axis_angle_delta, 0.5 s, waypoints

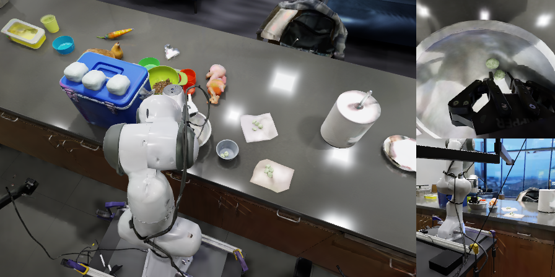R 468 137 16, 0 0 -100, -2 100 0, 33. Camera -138 -203 1141, 49 16 -86, 32 -95 0

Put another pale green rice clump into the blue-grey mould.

position: -0.3 0.0 1.2; gripper: 2.3
